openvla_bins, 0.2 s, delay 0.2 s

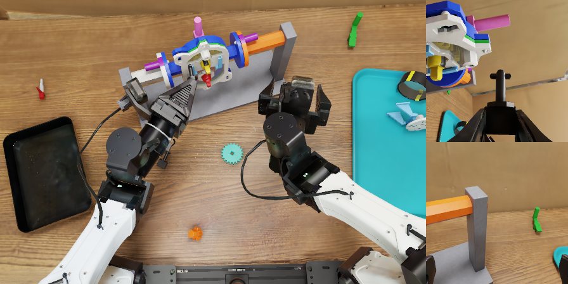R 175 -117 756, 23 -84 50, 97 16 -17, 93. L -45 -105 689, 52 -82 24, 13 -20 -97, 23. Camera 908, -2 -33 -94

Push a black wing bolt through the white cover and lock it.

128 128 128 128 128 128 255 127 125 129 127 128 128 32
